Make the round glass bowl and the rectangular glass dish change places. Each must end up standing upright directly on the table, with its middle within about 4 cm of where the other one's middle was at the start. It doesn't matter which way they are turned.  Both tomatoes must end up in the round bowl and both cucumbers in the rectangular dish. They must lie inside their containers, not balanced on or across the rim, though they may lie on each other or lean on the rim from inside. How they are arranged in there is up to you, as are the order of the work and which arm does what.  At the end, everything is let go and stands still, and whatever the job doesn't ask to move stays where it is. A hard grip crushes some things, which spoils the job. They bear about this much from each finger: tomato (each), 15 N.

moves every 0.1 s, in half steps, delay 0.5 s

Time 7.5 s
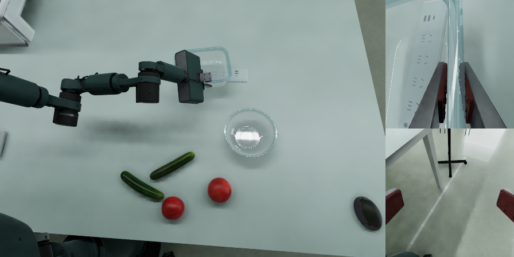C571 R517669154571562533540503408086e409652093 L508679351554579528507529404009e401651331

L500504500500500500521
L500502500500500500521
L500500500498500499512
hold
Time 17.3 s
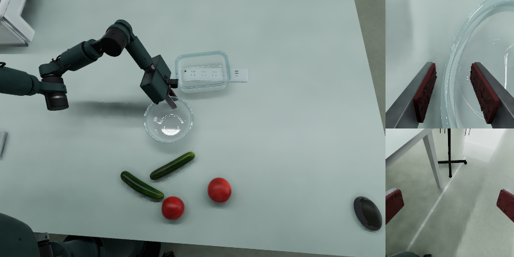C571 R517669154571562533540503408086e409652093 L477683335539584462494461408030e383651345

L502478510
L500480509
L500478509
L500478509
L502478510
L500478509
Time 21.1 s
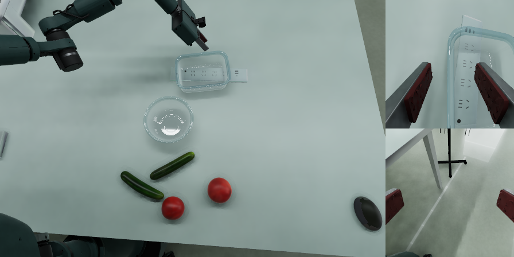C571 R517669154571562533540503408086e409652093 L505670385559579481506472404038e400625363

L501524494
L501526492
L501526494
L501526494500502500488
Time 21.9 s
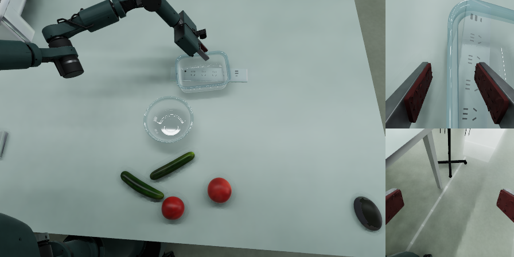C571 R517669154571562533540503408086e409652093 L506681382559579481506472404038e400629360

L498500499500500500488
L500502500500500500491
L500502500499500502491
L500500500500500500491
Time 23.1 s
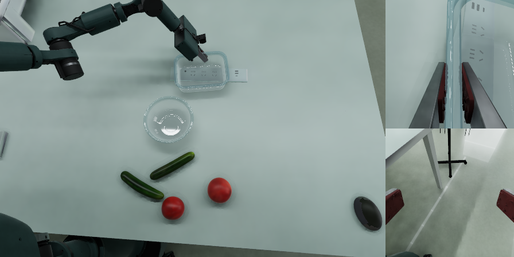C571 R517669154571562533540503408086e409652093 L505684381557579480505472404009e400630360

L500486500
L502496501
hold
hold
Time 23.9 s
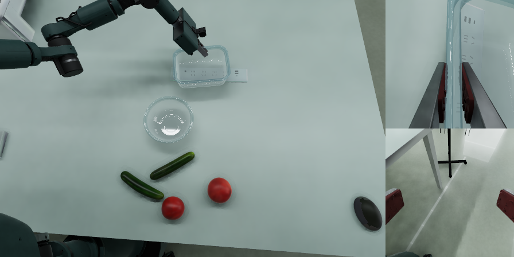C571 R517669154571562533540503408086e409652093 L505676381557579481506473404009e399628361

L644506278499508502491e610478411
L637484264503510499491e609466400
L613464288505510494491e590462407
L569468362505508494491e554472439
L526484448e520488474
L505496494
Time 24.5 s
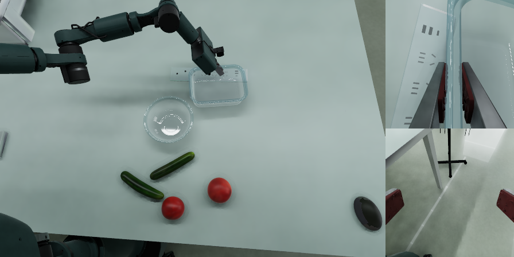C571 R517669154571562533540503408086e409652093 L523680357555581478506470405009e412626352

hold
hold
hold
hold
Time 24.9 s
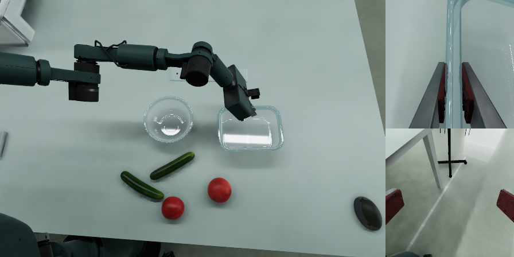C571 R517669154571562533540503408086e409652093 L543675320556579476499472404009e428620336

L501510498
L501522498
L500526500
L500526500
L498526499
L498526499
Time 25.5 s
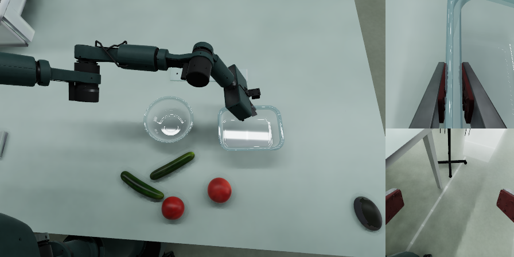C571 R517669154571562533540503408086e409652093 L543675321556580477499473404009e429620335

L500520500
L501512498
L501506498500500500521
L500500500500500500521
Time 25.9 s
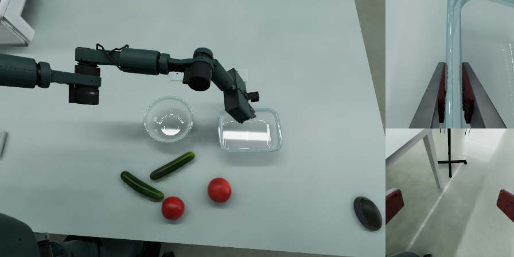C571 R517669154571562533540503408086e409652093 L543681321556579477499473404009e429621334

L500500500500500500512
hold
hold
hold
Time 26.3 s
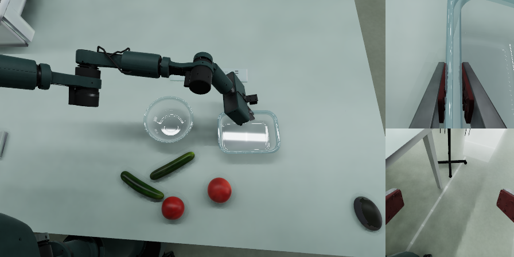C571 R517669154571562533540503408086e409652093 L543684320556579477499472404013e429622333

L498490504500500500540
L499480506500500500540
L501478507500500500540
L501476507500500500523
L499476508500500500506
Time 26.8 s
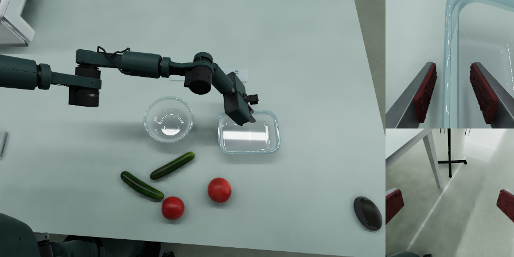C571 R517669154571562533540503408086e409652093 L543684320557579477500472404029e429622333

L500476509
L500476509
L501474507
L501476507
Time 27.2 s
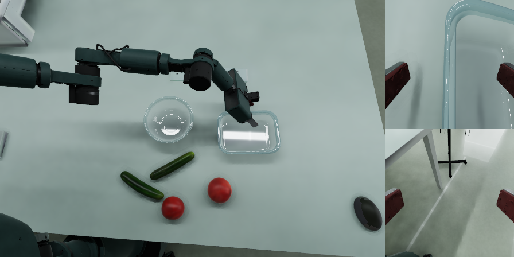C571 R517669154571562533540503408086e409652093 L543680321557579477499472404082e429621334

L501476507
L499476506
L499476508
L500476509
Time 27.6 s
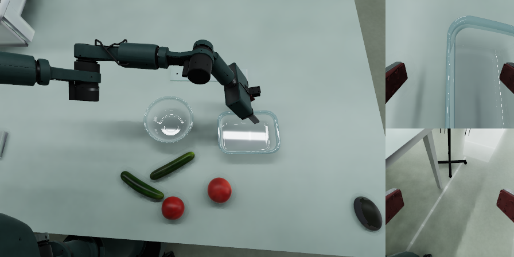C571 R517669154571562533540503408086e409652093 L543675323557579477499472404085e429619336

L501476507
L500484504
L501496503
hold
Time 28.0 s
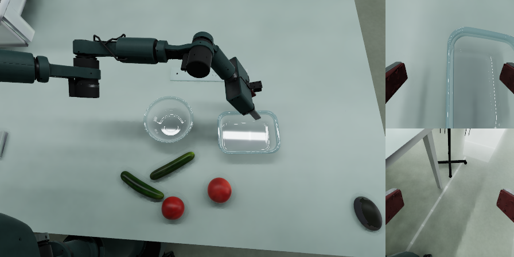C571 R517669154571562533540503408086e409652093 L543670324557579477499472404085e429618337

hold
hold
hold
L497500481504504500500e499504497
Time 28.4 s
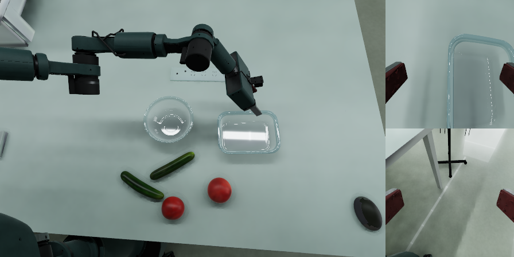C571 R517669154571562533540503408086e409652093 L543666325557579477499472404085e429616339

L486504434511518500500e500512489
L468508376519536502500e503518479
L446516329525548503500e503526469
L425520306526554501500e503530464
L404520303524556500500e502530461
L398516327521550498500e499528464
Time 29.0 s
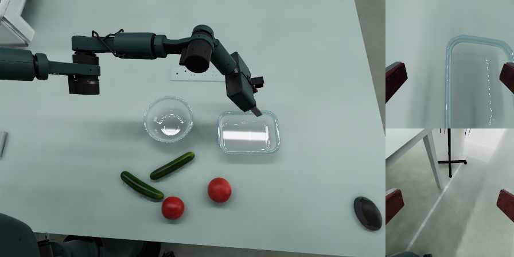C571 R517669154571562533540503408086e409652093 L544665324557579477499473404085e429616339

L409510360514540498500e499522469
L439506416509526500500e500514480
L476502470504510500500e500504491
L495500496
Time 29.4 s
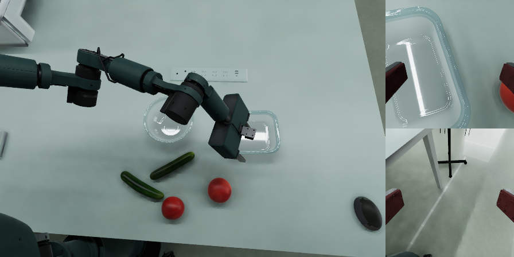C571 R517669154571562533540503408086e409652093 L530668285546584473461491408085e430622332

hold
hold
hold
L500512500
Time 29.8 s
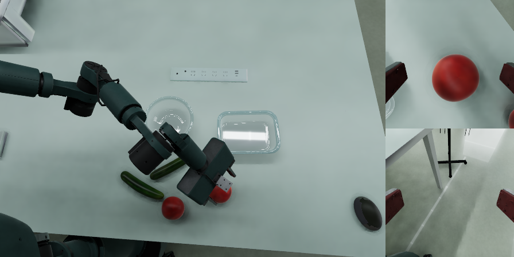C571 R517669154571562533540503408086e409652093 L514670260540587470440500420085e430626326

L500522500
L497526501e482538477
L497524501e477546468
L498526499
L497524497
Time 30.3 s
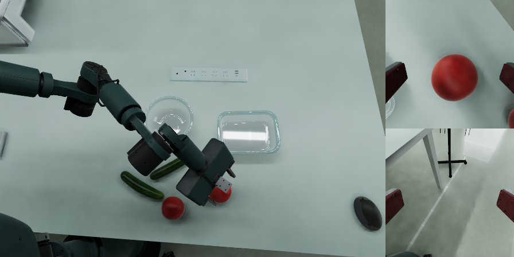C571 R517669154571562533540503408086e409652093 L514670260540587470439500420085e429627326

L496524498e482532472
L498524499e479536464
L497518497
L498512499
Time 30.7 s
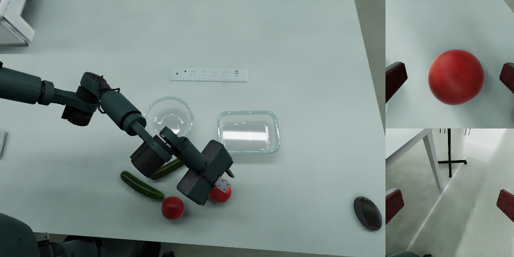C571 R517669154571562533540503408086e409652093 L513676260540587470439501420085e426633322

L498516499e486520478
L498516499e485522471
L498514499497500501495
L498514499498500499495
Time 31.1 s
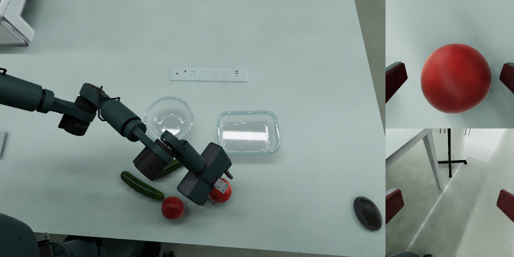C571 R517669154571562533540503408086e409652093 L513680260540587470439501420085e423637318

L498514499500500500493
L500510500500500500494e492510479
L500504500500500500493e493510481
L498502499500500500493
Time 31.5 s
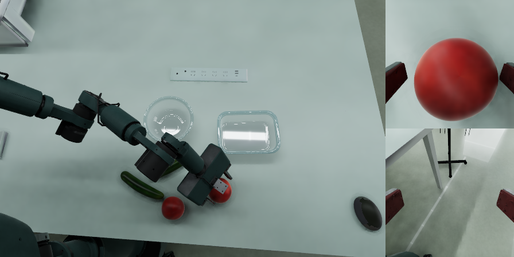C571 R517669154571562533540503408086e409652093 L513683260540587470439500420084e421641314

L500500500500500500493
L500500500500500500493
L500500500500500500493
L500500500500500500493
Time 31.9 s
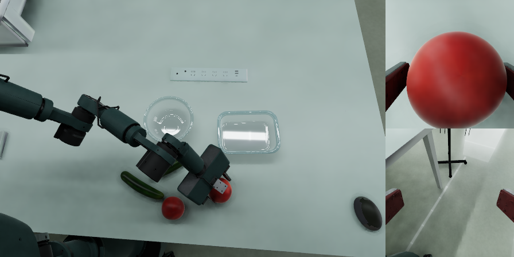C571 R517669154571562533540503408086e409652093 L513685260540586470439500421077e420642312

L500500500500500500495
L500500500500500500495
L500492500500500500507
L500484500
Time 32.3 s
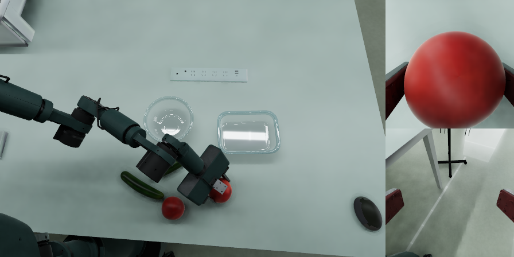C571 R517669154571562533540503408086e409652093 L513686260540586470439500421070e419643311

L500482500
L501480498
L501480498e502500486
L502480501e502500486
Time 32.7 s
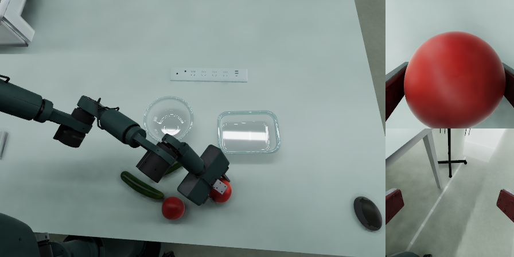C571 R517669154571562533540503408086e409652093 L513686260540586470439500421069e419643311

L500490500
hold
hold
hold
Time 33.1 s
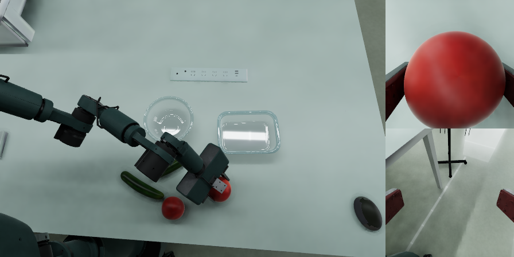C571 R517669154571562533540503408086e409652093 L512683260539587470439500420069e420642311

L501490503e500502496
L504468515501498494500e493508486
L506442536499494488500e484516477
L499426565499486487500e476522465
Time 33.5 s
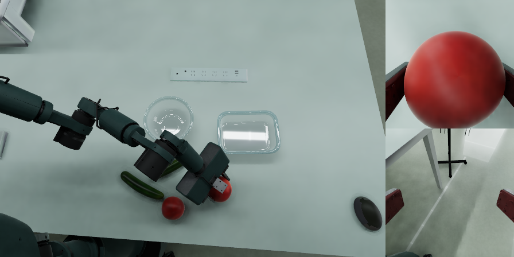C571 R517669154571562533540503408086e409652093 L512681260539587470440500420069e420642310

L486424599499478487500e471526456
L466440629499472493500e467524452
L438462647498466499500e467522448
L409488652498460505500e465520447
L391512640497460512500e467516452
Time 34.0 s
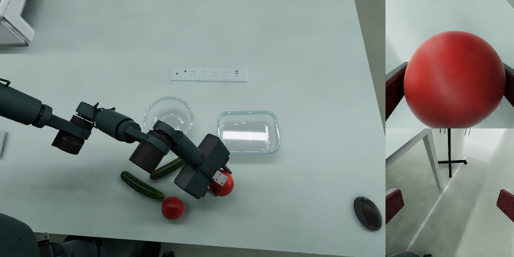C571 R517669154571562533540503408086e409652093 L513671266546584471442504418069e418644306

L387524609496464514500e471512458
L399526577494472513500e477508468
L435518543496484509500e488504479
L476506513498494504500e497500492
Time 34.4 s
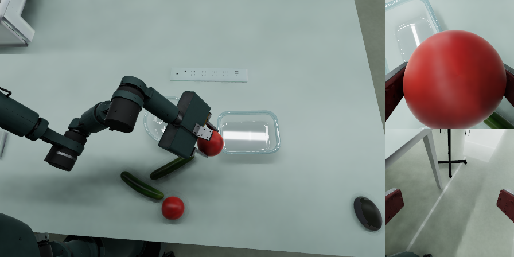C571 R517669154571562533540503408086e409652093 L506659291554582481459506409069e412649297

hold
hold
hold
hold
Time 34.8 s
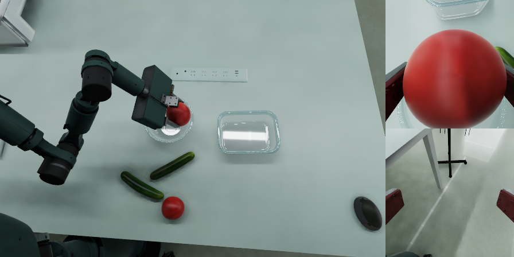C571 R517669154571562533540503408086e409652093 L481664317549587493485501401069e405652288

L500512500
L500522500
L498526499
L498526499
L500526500
L500526500
